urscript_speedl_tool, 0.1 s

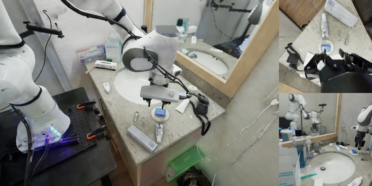R 87 492 419, 1 100 1, -98 1 21, 59. Camera 572, 1 70 71, 100 -2 0

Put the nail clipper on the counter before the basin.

speedl(in_tool([0.044, 0.121, 0.026, 0.00, 0.00, 0.00]), a=5)
rq_move(156)
